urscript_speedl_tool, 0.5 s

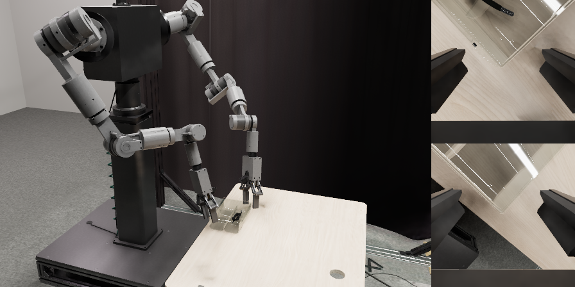R -18 816 1377, 26 94 -23, 41 -32 -86, 67. L 146 822 1500, -2 96 -27, -42 24 88, 67. Camera 860, 0 34 94, 100 0 0

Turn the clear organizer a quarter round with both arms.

speedl(in_tool([0.003, -0.005, 0.008, 0.00, 0.00, 0.00]), a=5) # right
rq_move(25) # right
speedl(in_tool([0.019, 0.003, 0.011, 0.00, 0.00, 0.00]), a=5) # left
rq_move(30) # left
